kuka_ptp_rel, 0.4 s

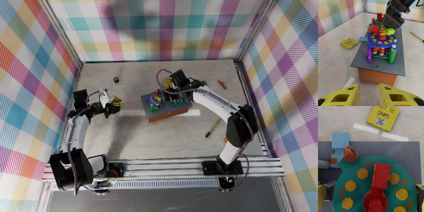R joints 35 99 80 -40 9 16, 373 -75 155, 51 17 -84, 29 -96 -2, 96. L joints 12 67 44 -25 67 46, 288 209 212, 44 -84 -31, -88 -47 1, 20. Camera -162 21 959, 49 -1 -87, -2 -100 -1

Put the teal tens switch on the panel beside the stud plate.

R: PTP_REL {A1 1.16, A2 -4.20, A3 2.06, A4 -6.64, A5 0.67, A6 1.33}
R: GRIP(95.6)
L: GRIP(19.2)
